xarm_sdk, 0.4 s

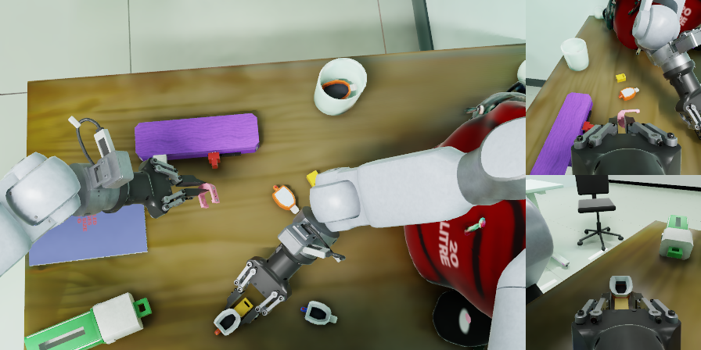R 225 87 9, -53 66 -53, 78 62 0, 33. L 432 116 124, 14 -69 -71, -98 -19 -1, 11. Camera 121 43 1229, 28 -2 -96, -9 -100 0
right.set_servo_cartesian([225.2, 86.9, 9.3, 179.8, -57.9, 128.8])
right.set_gripper_position(308)
left.set_servo_cartesian([432.3, 115.7, 124.1, -179.1, -45.1, -79.7])
left.set_gripper_position(104)

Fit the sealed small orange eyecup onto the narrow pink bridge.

right.set_servo_cartesian([224.0, 87.4, 15.6, 179.8, -57.9, 128.8])
right.set_gripper_position(0)
left.set_servo_cartesian([432.8, 109.7, 124.8, -179.0, -45.1, -79.8])
left.set_gripper_position(0)
